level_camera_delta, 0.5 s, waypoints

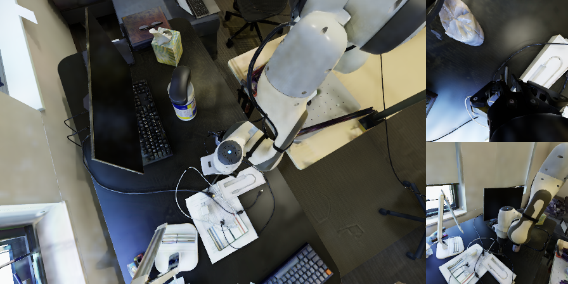R 60 841 125, 1 100 2, 83 0 -56, 25. Camera 873, 2 96 29, 100 -2 0

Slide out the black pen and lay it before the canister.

R494521494498500501499
